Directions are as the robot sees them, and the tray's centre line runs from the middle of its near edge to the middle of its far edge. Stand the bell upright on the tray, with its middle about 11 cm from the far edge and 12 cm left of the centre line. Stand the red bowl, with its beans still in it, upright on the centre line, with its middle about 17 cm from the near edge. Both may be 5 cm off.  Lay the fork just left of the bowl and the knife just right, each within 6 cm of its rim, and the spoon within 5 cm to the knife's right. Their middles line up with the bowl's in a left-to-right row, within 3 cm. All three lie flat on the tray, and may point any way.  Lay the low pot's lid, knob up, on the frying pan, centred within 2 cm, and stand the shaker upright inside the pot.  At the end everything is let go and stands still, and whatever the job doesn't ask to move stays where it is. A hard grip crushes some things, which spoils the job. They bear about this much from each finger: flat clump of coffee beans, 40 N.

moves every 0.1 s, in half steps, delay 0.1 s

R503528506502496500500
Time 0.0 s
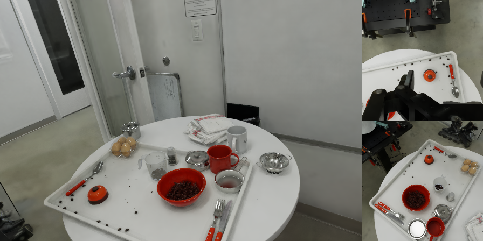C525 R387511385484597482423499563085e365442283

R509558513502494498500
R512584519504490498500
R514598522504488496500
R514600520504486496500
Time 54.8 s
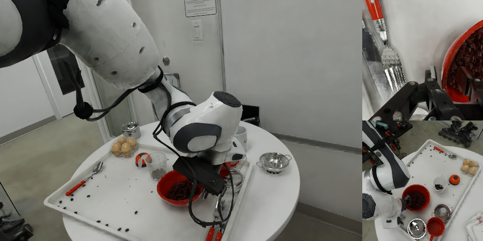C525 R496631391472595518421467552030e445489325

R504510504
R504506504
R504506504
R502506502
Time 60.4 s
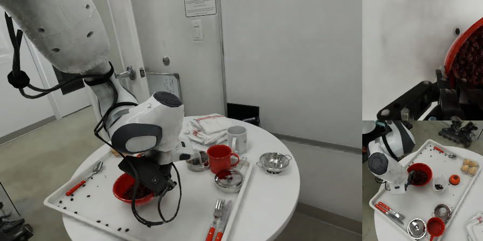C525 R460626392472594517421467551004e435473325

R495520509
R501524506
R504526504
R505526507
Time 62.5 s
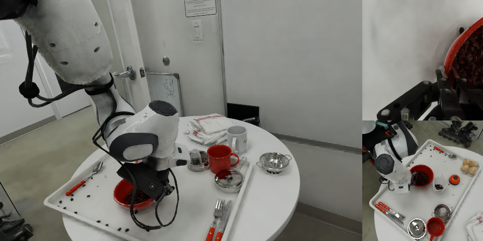C525 R460632393474595517420469552006e436477329

R500498498500502500525
R498498498500500502516
R503470494500500502508
R509440491
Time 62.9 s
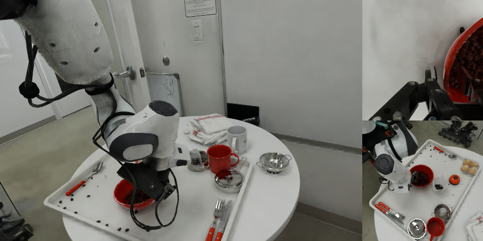C525 R460632393474595517421469552031e435476328

R516408484
R519382476
R529406455496496498500
R537440436493492493500
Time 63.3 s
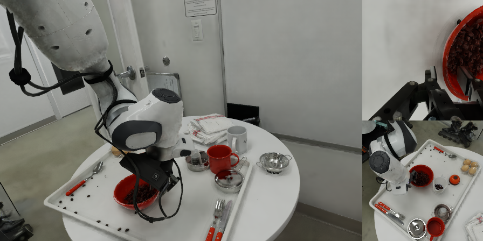C525 R466621393475595518421469553031e433471326

R539476424491488489500
R544504414489486489494
R550516413489484487494
R556520418490484485500
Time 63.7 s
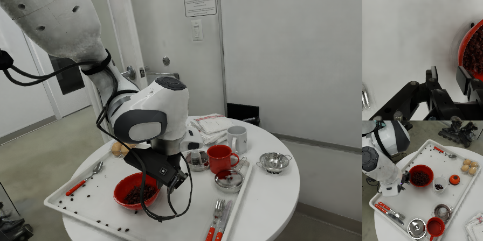C525 R474619383480597514418476552024e431467323

R559522422490482485500
R559526424490482485500
R560530428490482485500
R564532431490482483500
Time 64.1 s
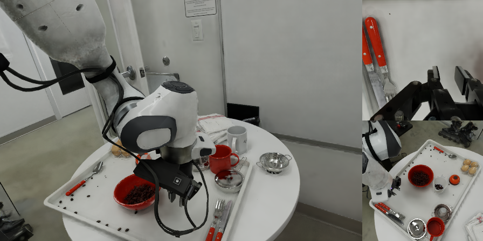C525 R483621371487599508414485549024e432468322

R562532437492484485500
R556530446492484485500
R547528457493486489500
R531522473495488491500
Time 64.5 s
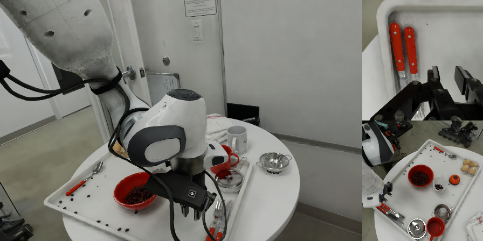C525 R492624362494600504411493545024e434470321

R526518481495488493500
R524516483495488493500
R522516482495488493500
R520516482494488495500
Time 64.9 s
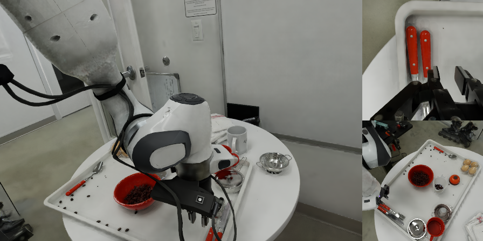C525 R495625359497600503410496544024e435471321

R518516482496490496500
R518516484496490496500
R518514484496490496500
R518514484496490496500
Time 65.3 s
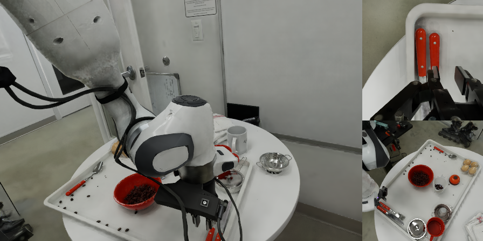C525 R498626357499600501410498543024e436472321

R514514487496490498500
R509512493496492498500
R504512496498492498500
R502510498498492498500
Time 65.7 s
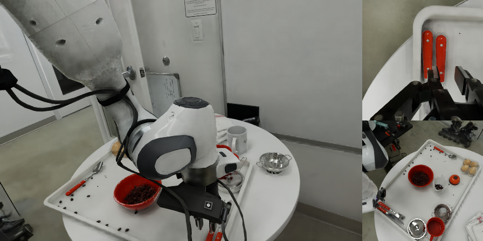C525 R499627355499600501409499542024e436473321

R502510498498492500500
R500510498498492500500
R502508498498494500500
R502506498
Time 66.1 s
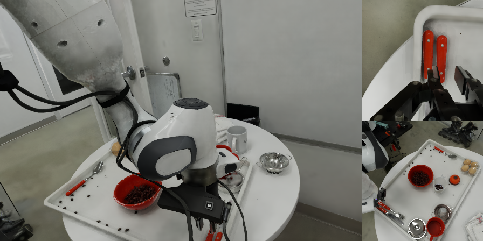C525 R499628355500600500408500540024e436473322

R502502498
hold
hold
hold
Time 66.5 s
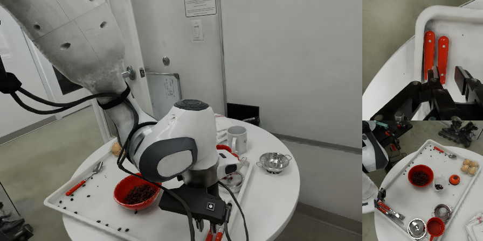C525 R499628355500600500408500539024e437474323

hold
R499516506497500492500
R499528510494498483500
R494538513490500479500
R486538515492502483500
R487532511493502487500
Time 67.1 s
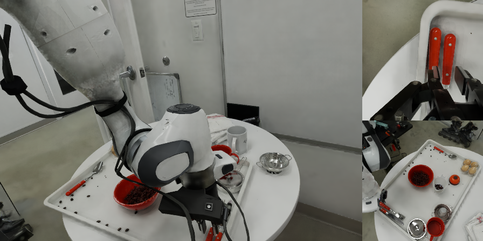C525 R500632357509600497407509536024e436476328

R491526505497504492500
R496520496499504494500
R499518494498506496500
R499518494
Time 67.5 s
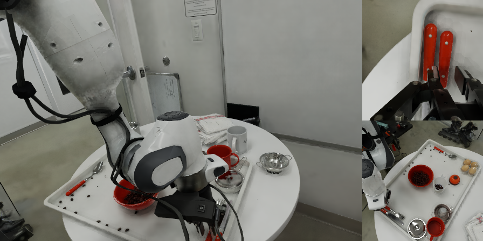C525 R500636358512599495407513535024e435479333

R496520498
R498516502
R498512502
R500508502
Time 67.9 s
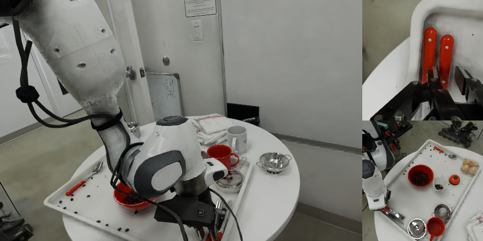C525 R499638357513599495408514536024e435481334

hold
hold
hold
hold
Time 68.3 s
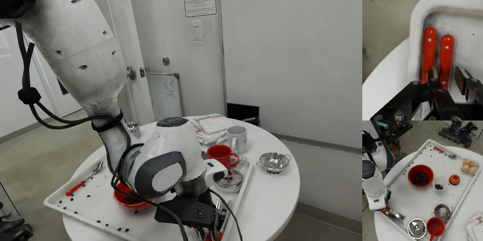C525 R499638357513599495408514537024e436481334

hold
hold
R497500508
R494500515
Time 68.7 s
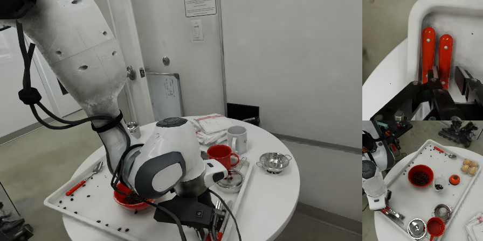C525 R499639358513599495408514538024e435482335

R493500523
R491500527
R491498525
R492498519
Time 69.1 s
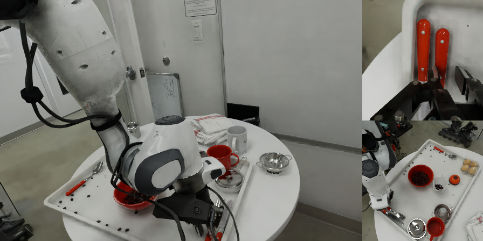C525 R498638361514599495409515538024e434482336

R493488509
R496478500500500504500
R496470483504500519500
R493464471510500533500
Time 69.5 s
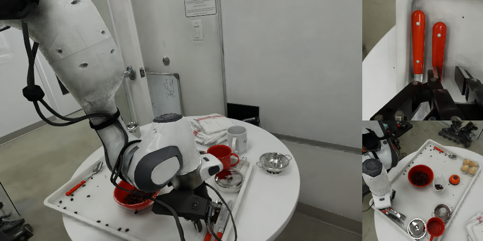C525 R498638363513599495408514538024e435481335

R495464473511498531500
R500466480510498521500
R497474492507498513500
R483482506505498509500
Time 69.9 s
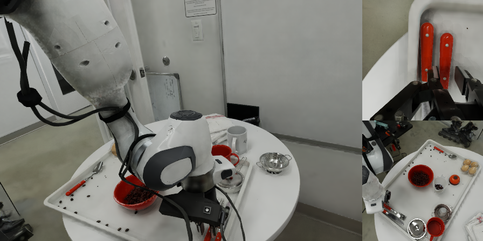C525 R500635358503600498408504539024e439479327

R478486514503496508500
R481486510503496506500
R488486503501498506500
R494488495
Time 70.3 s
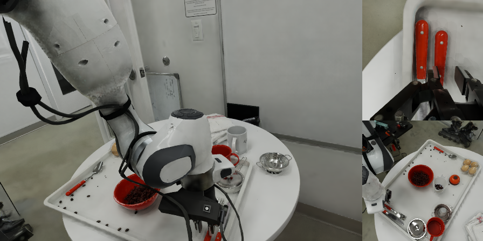C525 R498635361501600499407501538024e439479326

R497490492
R497496494
R496500496
R496502500
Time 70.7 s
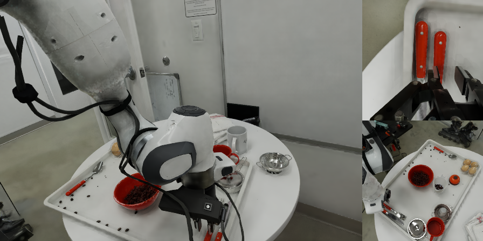C525 R498633359499600500407500538024e438478325

hold
hold
hold
hold
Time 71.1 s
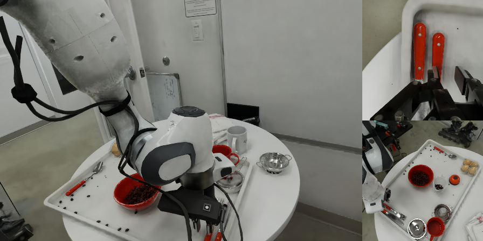C525 R497633360499600500407499538024e438478326

hold
R506504499496500485500
R511508495489502473500
R511516495489502473500
R504520498490500479500
R504524502493500487500
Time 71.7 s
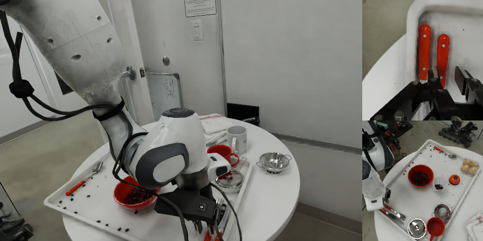C525 R497634359509600496408509538024e435478330

R511522495497500490500
R515526492497500492500
R513528493499500494500
R510526497
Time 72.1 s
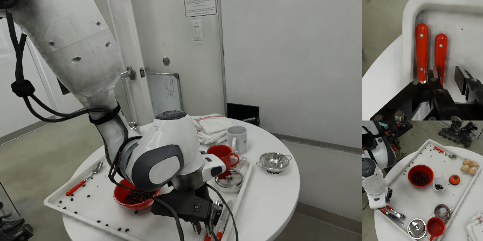C525 R497636359511599495408512538024e434479333

R510522501
R512518501
R514514504
R514514504
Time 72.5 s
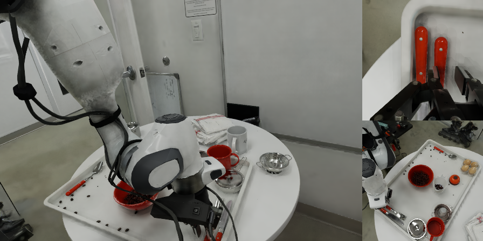C525 R497637359511599495408512538024e435480334

R512512501
R510510501
R508508501
R504502502
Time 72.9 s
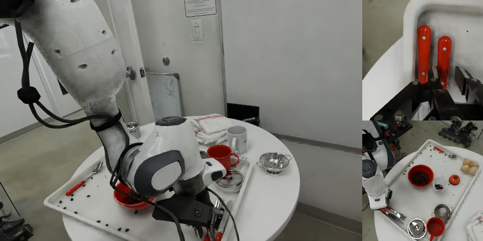C525 R498639359513599495409514538024e435481334

hold
hold
hold
hold
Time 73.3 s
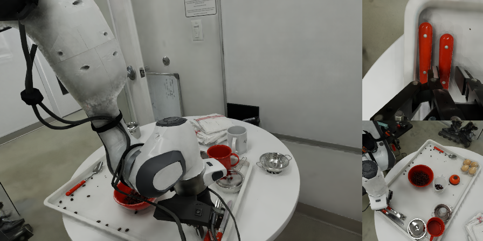C525 R499639359513599495409514538024e435482335

R498498498
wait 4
R495498507
R492498517
R489496523
R489496525
R492484517
R495474509
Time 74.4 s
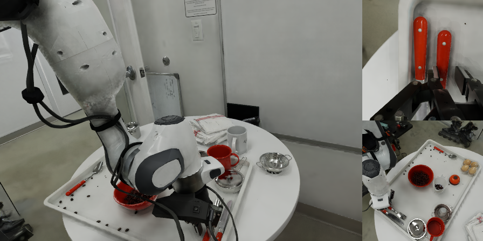C525 R498639362513599495408514538024e435482335

R499466494504500517500
R496462479511500531500
R498468480511500529500
R506472485510500519500
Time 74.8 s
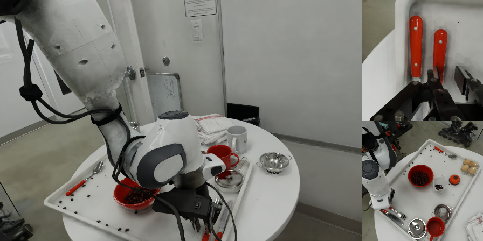C525 R497636361505600497408506538024e436480331

R503482494507500511500
R489492509503498508500
R484496516503496506500
R486496515503498506500
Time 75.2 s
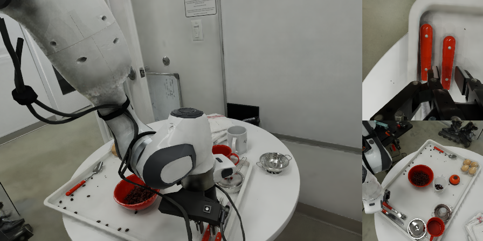C525 R498634359502600499408502539024e439478325

R493496507
R500494500
R502496496
R505496494
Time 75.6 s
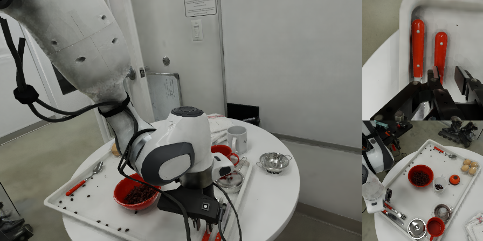C525 R497634361500600500408500538024e438478325

R502498496
hold
hold
hold
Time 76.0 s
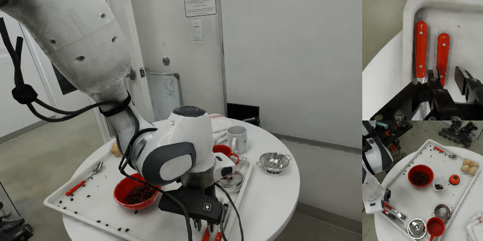C525 R498633360500600500408500538024e439478324

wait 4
R499510494
R499516488
R500522484500502500500
R500522486
R501526488
R501528492
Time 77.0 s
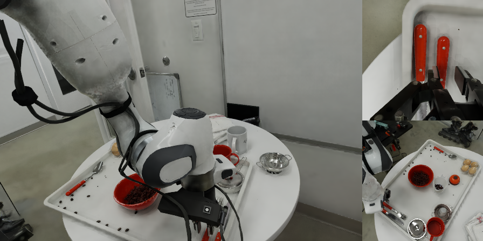C525 R497635359499600500408499539024e439478324

R502530496
R506532499
R508528499
R512524501
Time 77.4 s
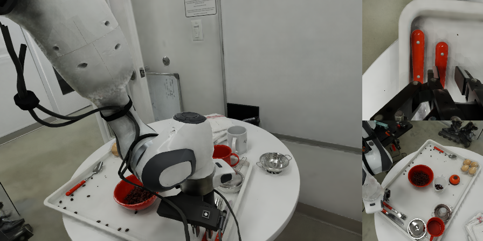C525 R496637358498600499408498539024e440479324

R514518502
R514516502
R514514502
R514514502
